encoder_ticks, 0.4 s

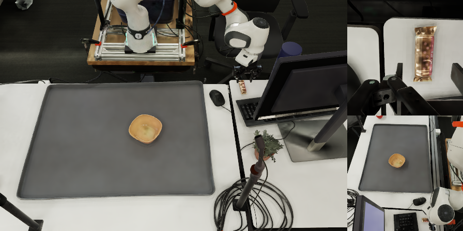R joints 35 35 27 -111 -26 140 77, 294 543 57, 0 0 -100, -5 100 0, 60. Camera 1310 198 1160, -58 0 -81, -1 100 0
2446,2447,2360,784,1751,3646,2928,60

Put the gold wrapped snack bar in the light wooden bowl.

2468,2498,2334,803,1728,3676,2941,60
